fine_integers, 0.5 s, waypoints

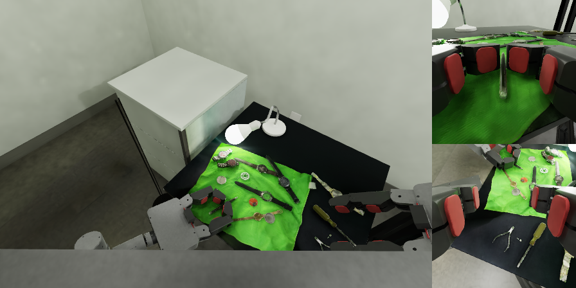R 322 -323 193, 21 69 -69, 95 -32 -3, 106. L 474 -43 22, 50 -85 -17, -86 -50 -5, 2. Base. Camera 136 0 760, 64 1 -77, 1 -100 -1
32197,-32292,19306,-20536,-14548,-8472,10600,47373,-4325,2204,17315,-10460,15055,154,0,0,0

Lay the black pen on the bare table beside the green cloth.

32213,-32252,19329,-20531,-14538,-8479,10574,47339,-4118,4449,17375,-10495,15009,0,2,1,2
